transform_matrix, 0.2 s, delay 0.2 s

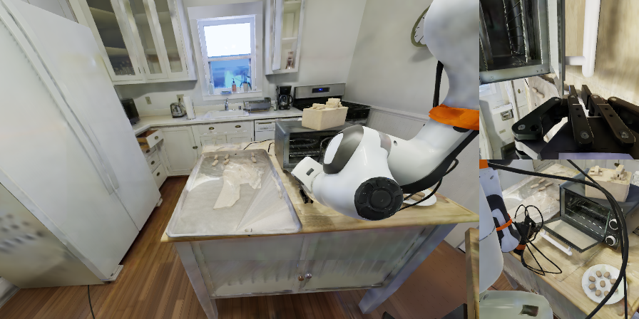R 528 33 71, 65 -53 -54, -41 35 -84, 14. Camera 298 483 428, 71 -53 -47, -63 -78 -7
matrix: -0.635 -0.412 0.653 0.528 -0.772 0.348 -0.532 0.033 -0.008 -0.842 -0.539 0.071; gripper: 0.014

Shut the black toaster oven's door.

matrix: -0.643 -0.508 0.574 0.562 -0.766 0.429 -0.478 -0.002 -0.004 -0.747 -0.665 0.147; gripper: 0.015
